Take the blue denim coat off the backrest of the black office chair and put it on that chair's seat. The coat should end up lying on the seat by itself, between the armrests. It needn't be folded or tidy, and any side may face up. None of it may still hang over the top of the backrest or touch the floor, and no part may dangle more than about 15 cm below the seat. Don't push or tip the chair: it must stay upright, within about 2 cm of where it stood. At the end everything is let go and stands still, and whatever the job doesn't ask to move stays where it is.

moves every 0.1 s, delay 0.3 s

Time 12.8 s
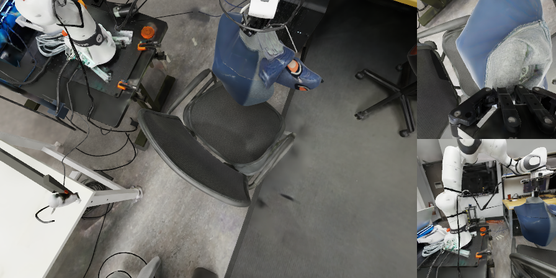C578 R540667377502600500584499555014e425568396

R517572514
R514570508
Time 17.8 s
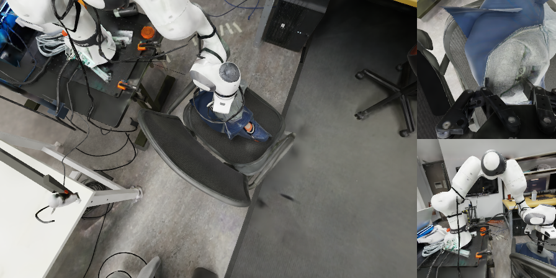C578 R515751345496600503583501556059e447599376

R502502500
R502502500
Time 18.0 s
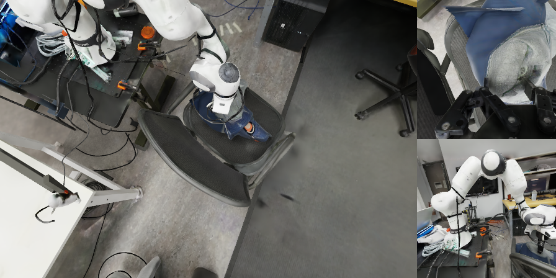C578 R515751344496600503583502555060e447599376

R502502499
R501502499
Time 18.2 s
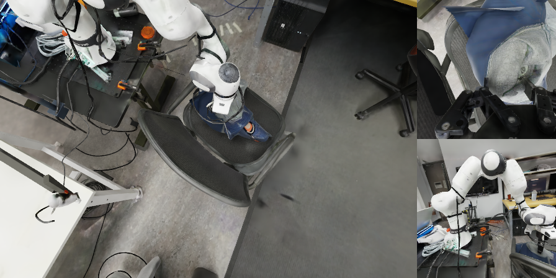C578 R515751344496600503584502555060e447599376

R501502499
R502493499
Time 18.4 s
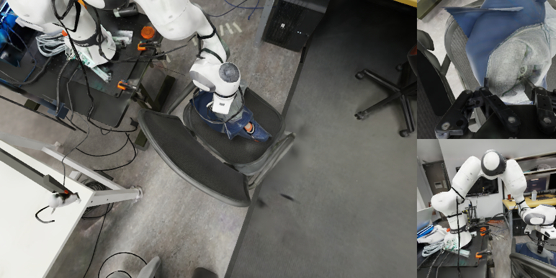C578 R515751344496600502584502554060e447599376

R502484499
R503462499
R502441499
R499425501
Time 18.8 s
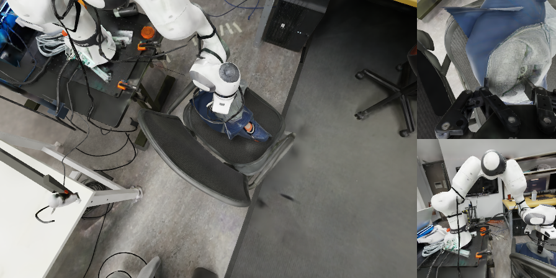C578 R515751344496600502584502554060e447598376

R495417502
R492428504
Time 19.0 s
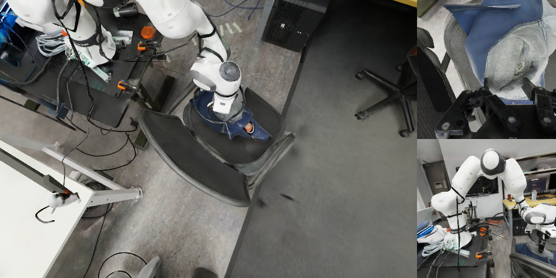C578 R517747343497600502584501554060e446596376

R490443504
R488466505
